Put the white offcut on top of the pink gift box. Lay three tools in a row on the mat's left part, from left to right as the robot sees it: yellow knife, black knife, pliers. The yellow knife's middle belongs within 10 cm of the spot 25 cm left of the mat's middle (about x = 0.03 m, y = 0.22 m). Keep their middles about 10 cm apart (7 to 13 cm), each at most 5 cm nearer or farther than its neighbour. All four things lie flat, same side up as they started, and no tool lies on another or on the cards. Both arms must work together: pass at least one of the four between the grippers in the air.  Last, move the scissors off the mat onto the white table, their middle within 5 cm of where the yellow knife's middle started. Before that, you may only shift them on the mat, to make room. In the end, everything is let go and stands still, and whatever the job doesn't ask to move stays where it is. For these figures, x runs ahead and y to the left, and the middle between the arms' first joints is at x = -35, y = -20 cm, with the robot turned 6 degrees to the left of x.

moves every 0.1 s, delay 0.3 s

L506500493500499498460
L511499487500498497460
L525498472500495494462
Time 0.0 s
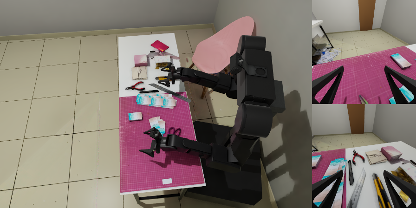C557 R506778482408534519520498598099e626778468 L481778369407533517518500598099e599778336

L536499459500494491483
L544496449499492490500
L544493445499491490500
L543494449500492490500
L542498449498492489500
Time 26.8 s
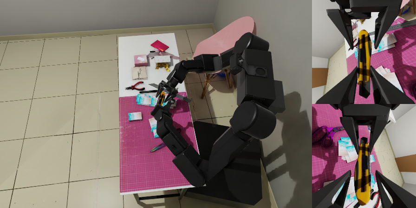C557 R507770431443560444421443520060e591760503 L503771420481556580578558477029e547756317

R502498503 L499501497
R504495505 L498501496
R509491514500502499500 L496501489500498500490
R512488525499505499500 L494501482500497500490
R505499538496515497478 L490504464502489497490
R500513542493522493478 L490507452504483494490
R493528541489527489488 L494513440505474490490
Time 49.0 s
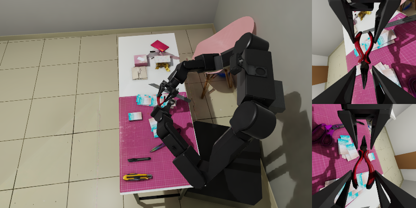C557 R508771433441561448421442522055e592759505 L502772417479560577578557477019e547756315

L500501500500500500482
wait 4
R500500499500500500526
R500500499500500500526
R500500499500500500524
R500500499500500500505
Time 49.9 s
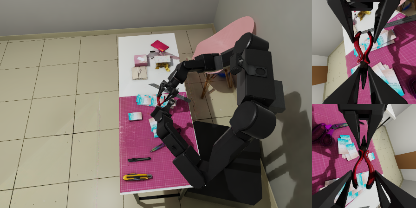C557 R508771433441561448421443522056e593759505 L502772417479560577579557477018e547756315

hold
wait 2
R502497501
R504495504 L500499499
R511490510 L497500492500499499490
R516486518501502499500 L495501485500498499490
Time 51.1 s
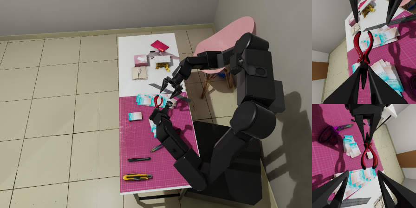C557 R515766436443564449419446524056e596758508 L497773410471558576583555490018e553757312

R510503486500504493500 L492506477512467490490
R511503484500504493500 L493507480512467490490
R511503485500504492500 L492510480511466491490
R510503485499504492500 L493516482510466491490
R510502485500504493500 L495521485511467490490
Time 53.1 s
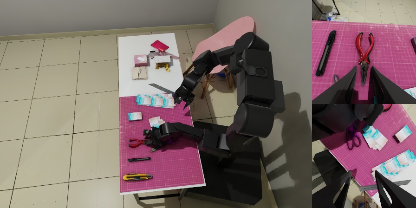C557 R536773420476593473419496559057e575751503 L486802379432573492490501599037e588780352

R494510477502503496500 L509457468500503504500e502497460
R482516456501504497500 L509464443499503504500e506493440
R471520446502505499500e457499445 L508469433498505504500
R464524442503505501500e457496439 L508470426498504504500
R463526444504505501500 L508469427498504504500
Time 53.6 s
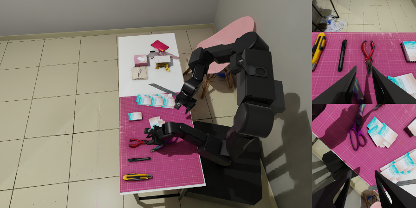C557 R536779408484596477424503565057e561747493 L489785367430571498495498600037e589777336

R468530451503506500500 L507470431497503503500
R471531456503506500500e479495448 L507473437497503503500
R480526473504505499500e483490465 L505481455498502502500
R484518486505502500500 L505489469
R485505496502502502500 L503494488
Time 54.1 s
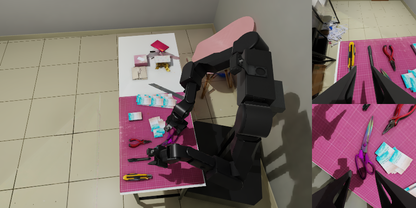C557 R524791383483596479430503571057e549748471 L491773335427568503503499600037e594769311

R490501499 L503498497
R494497499 L503499499
R494497499 L502499499
R494497498 L502499499
R494497499 L503499499
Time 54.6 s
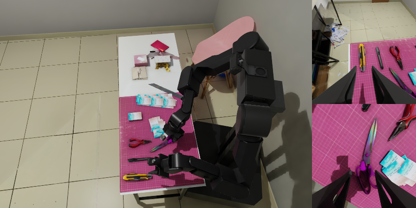C557 R521795381483597482432501573057e547747464 L492771330427568502503499600037e596765304

R495497498 L502499499
R497498499
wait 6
R497506498
R495512497500499500500
R496513498
R500514500e496495498
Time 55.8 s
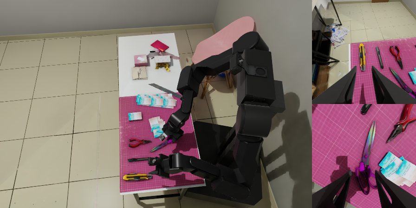C557 R519795380481596482431500573057e546746463 L492771330427568502503500600037e596765304

R502513499e496495498
R499510501
R498507500500499500500
R501508500
R503509500
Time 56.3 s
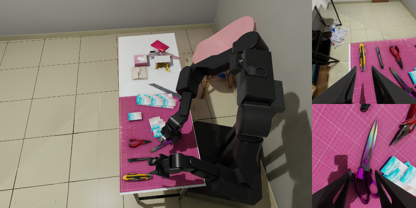C557 R517800379481597482431500572057e545745462 L492771330427568502503500600037e596765304

R503510500
R505508500500500498460e499499498
R506505499500500498460e498498499
R504502500501500499460
R500499501500501500468
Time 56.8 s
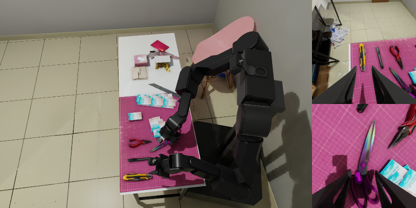C557 R517803379481596482430500572044e545745461 L492771330427568502503500600037e596765304

R499499500500500500468
R500499500500500500468
hold
hold
hold
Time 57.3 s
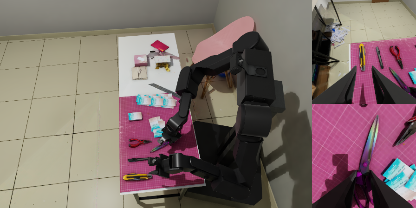C557 R518803379481597482430500572033e544744461 L492771330427568503503500600037e596765304

hold
R500494501
R500487502
R500468507499504500490
R499454513499507500490
R497453530498509502490
R495461549498512503490e493475545
R498479569499513501490e502477561
R499488577501511501490
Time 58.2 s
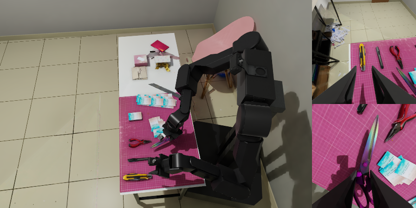C557 R518789383481597484437500577033e543740467 L492771330427568503503500600037e596765304

R503495578500512500490
R504495577499513499490
R504494576499514500490e530483562
R505496576499514500490e534481559
R504495577501512500490
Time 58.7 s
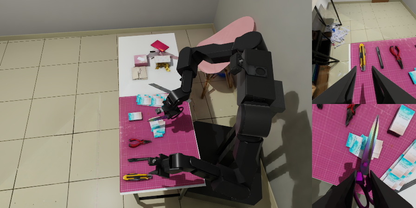C557 R516782418477597490455499589033e548731493 L492771330427568503503500600037e596765304

R501493578500514500490
R500500577500515500490
R503509576500515500490
R507523575500515498490
R506529579501516498490
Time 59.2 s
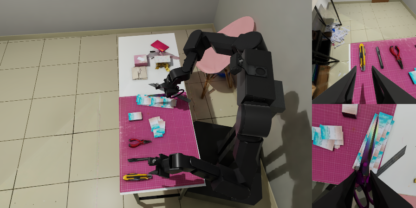C557 R516779453474596494477499597033e565724518 L492771330427568503503500600037e596765304

R505531578502517498490
R505533574502517498490
R505535556501514498490
R506537542501513498490e519515500
R507531524501508498490e512516497
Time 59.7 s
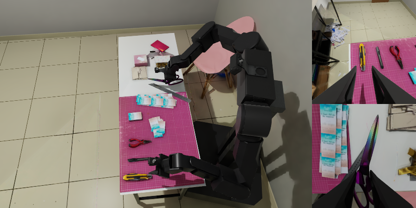C557 R516791485473596499498501600033e583722530 L492771330427568503503500600037e596765304

R506525513501505498490
R501513502500502499520
R501507498500500500520
R504502500500500500519
R505498502
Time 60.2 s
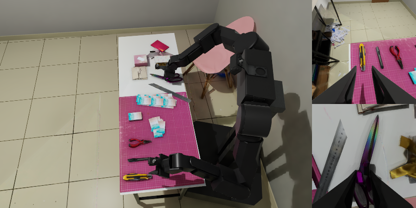C557 R517802495475597503510500600033e589725531 L492771330427568503503500600037e597765304

R508482503
R509466502
R507447505
R503435507501500503500
R501446504501500503500
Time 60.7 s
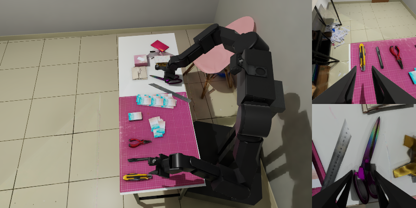C557 R520798493477597502509501600051e589723532 L492771330427568503503500600037e597765304

R502462502e510487507
R503482502e508497503
R502492504
R505500506
R505502506
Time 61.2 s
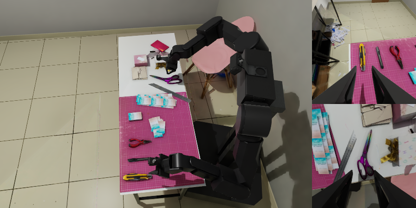C557 R519776494474597502509500600051e591715535 L492771330427568503503500600037e597765304

R505502507
R505502506
R505502505
R503501503
hold
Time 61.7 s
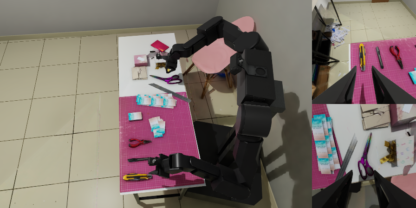C557 R520776495475597503510500600051e592715536 L492771330427568503503500600037e597765304

hold
hold
hold
hold
hold
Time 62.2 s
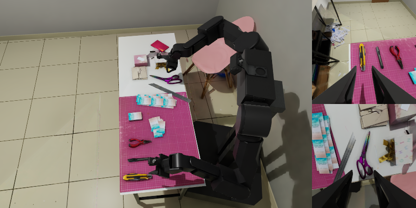C557 R521776495475597503510499599051e593715536 L492771330427568503503500600037e597765304

hold
hold
hold
hold
hold
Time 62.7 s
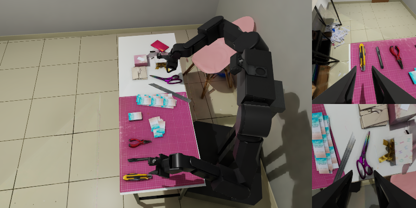C557 R521776495475597503510499599051e593715536 L492771330427568503503500600037e597765304

hold
hold
hold
hold
hold
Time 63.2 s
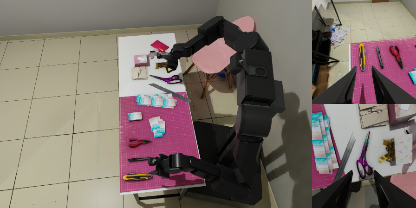C557 R521776495475597503510499599051e593715536 L492771330427568503503500600037e597765304

done
